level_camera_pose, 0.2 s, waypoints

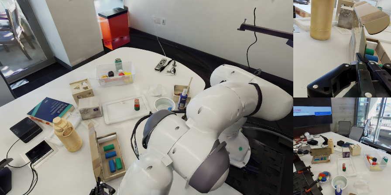R -222 790 230, -36 19 92, 90 -18 39, 3. Camera 904, 0 72 70, 100 0 0
R445698307464519592590482539003

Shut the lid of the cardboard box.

R452698310468518593593523528000
